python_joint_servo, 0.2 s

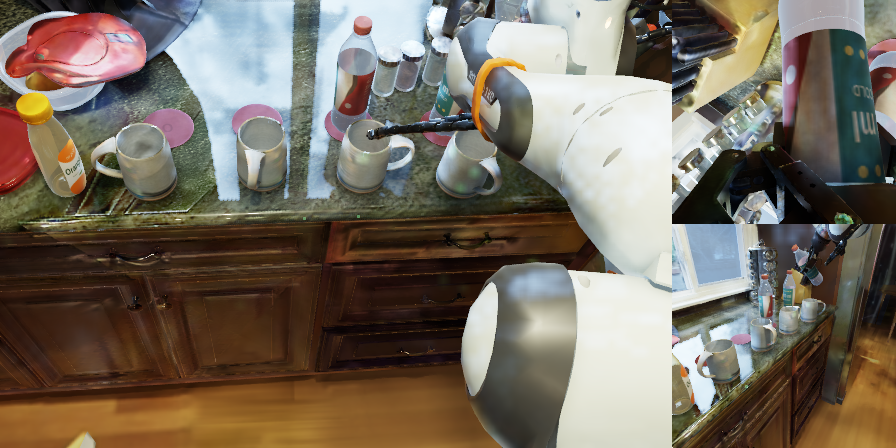R joints -6 4 -1 -113 -7 156 -42, 719 -92 469, 59 -13 -80, -48 74 -48, 63. Camera -27 197 1091, 54 -4 -84, 7 -99 9
arm.servo_j([-0.101, 0.070, -0.023, -1.964, -0.120, 2.725, -0.727])
arm.gripper.move(0.063)

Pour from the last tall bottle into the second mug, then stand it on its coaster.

arm.servo_j([-0.039, 0.035, -0.003, -1.959, -0.361, 2.616, -0.573])
arm.gripper.move(0.022)
